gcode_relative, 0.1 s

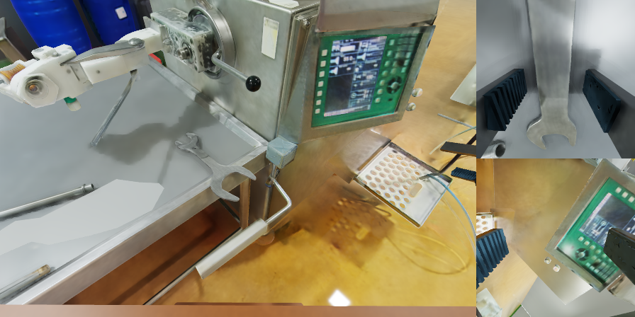R 418 -503 179, 79 37 -48, 15 65 74, 88. L 232 808 13, 9 -1 -100, 9 100 0, 54. Base. Camera 60 -1 567, 69 0 -73, 0 -100 0

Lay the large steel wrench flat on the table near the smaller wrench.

T2 G91 G1 X0.4 Y0.0 Z1.2 A0.0 B0.0 C0.0 S54.0
